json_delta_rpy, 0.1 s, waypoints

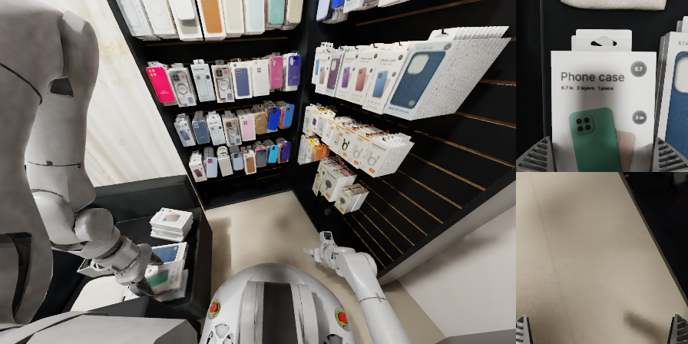R 420 -229 -168, 48 0 -88, -1 -100 -1, 119. L 190 429 80, 2 0 -100, 96 27 2, 86. Base. Head 4 39. Camera 38 28 683, 78 8 -62, 6 -100 -5

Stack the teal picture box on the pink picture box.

{"right": {"position": {"x": -0.1, "y": 0.0, "z": -0.2}}, "left": {"position": {"x": -10.5, "y": -1.5, "z": -31.7}, "rotation": {"roll": 0.2, "pitch": -0.1, "yaw": 0.1}, "grip": 0.67}, "base": {"forward": -0.1, "left": 0.0, "turn_left": 0.0}, "head": {"pan": 0.0, "tilt": -0.2}}
